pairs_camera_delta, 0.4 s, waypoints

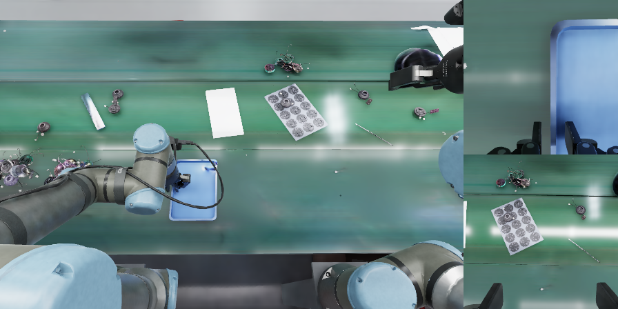R 366 -140 567, -3 -4 100, 100 -2 3, 88. L -190 107 898, -2 45 89, 100 0 2, 26. Camera 872, 1 -45 -89

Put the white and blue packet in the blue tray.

L: position x=-4 y=-12 z=-15 rotation rx=+0.0 ry=+0.3 rz=+0.5
